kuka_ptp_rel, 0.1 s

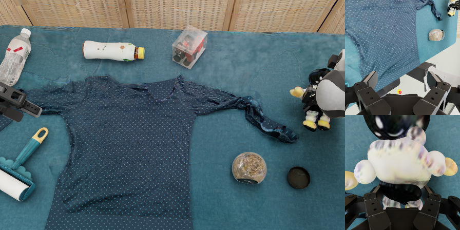R joints 106 -35 -128 -122 -42 137 -24, 519 -464 67, -1 0 -100, -27 -96 0, 63. L joints 22 -23 3 -146 -31 98 -1, 334 267 283, -9 -64 -77, -11 -76 64, 85. Camera 87 -69 867, 43 4 -90, 9 -100 0

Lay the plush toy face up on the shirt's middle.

R: PTP_REL {A1 0.01, A2 0.02, A3 0.13, A4 0.07, A5 0.02, A6 -0.04, A7 0.01}
R: GRIP(22.9)
L: GRIP(84.7)
